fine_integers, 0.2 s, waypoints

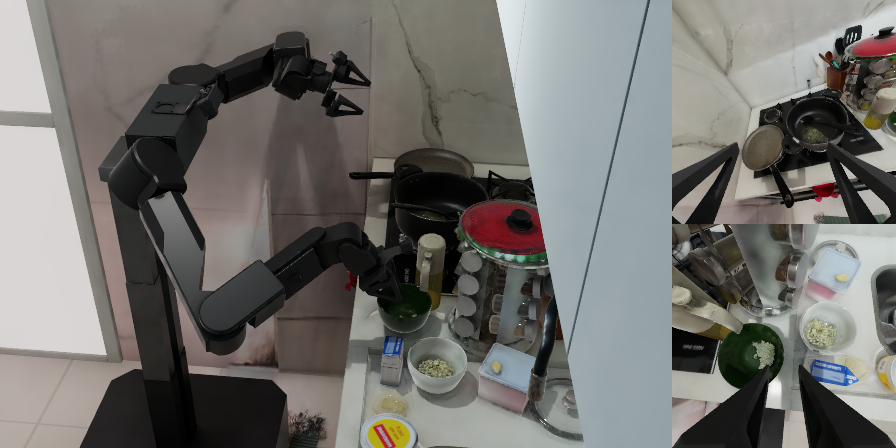R 534 -252 144, 61 6 -79, 9 -100 0, 33. L 423 221 374, 94 0 -35, -12 -94 -31, 99. Camera 538 -1553 1206, -8 82 -56, 99 10 0
53419,-25246,14381,-29377,-1317,-10101,3338,42283,22110,37431,-23944,4175,-16692,9937

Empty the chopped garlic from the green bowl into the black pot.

53774,-25045,13708,-29196,-713,-9661,3309,42112,22011,37332,-23944,4175,-16692,9937
